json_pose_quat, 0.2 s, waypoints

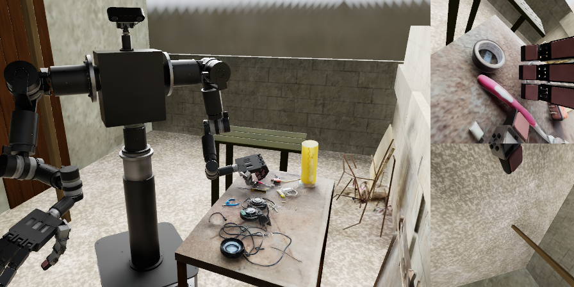R 624 -490 145, 77 13 -62, 14 -99 -4, 117, tips -37 84 167, 68 210 227, 66 239 203, 64 257 170. L 166 700 15, 65 47 -59, 51 -85 -12, 35, tips -20 -99 156, -31 -133 150, -39 -154 127, -38 -171 100. Base. Camera 1669 -318 906, -85 41 -34, 43 90 0
{"right": {"position": [0.624, -0.490, 0.145], "rotation": [0.048, -0.899, -0.054, -0.432], "gripper": 0.117, "thumb": [-0.037, 0.084, 0.167], "index": [0.068, 0.210, 0.227], "middle": [0.066, 0.239, 0.203], "ring": [0.064, 0.257, 0.170]}, "left": {"position": [0.166, 0.700, 0.015], "rotation": [0.170, -0.867, -0.213, -0.418], "gripper": 0.035, "thumb": [-0.020, -0.099, 0.156], "index": [-0.031, -0.133, 0.150], "middle": [-0.039, -0.154, 0.127], "ring": [-0.038, -0.171, 0.100]}, "base": [0.000, 0.000, 0.000]}

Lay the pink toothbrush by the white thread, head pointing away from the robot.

{"right": {"position": [0.625, -0.490, 0.145], "middle": [0.065, 0.239, 0.203]}, "left": {"position": [0.166, 0.700, 0.013], "rotation": [0.168, -0.868, -0.209, -0.419], "gripper": 0.034, "thumb": [-0.021, -0.099, 0.156], "middle": [-0.039, -0.153, 0.126]}}
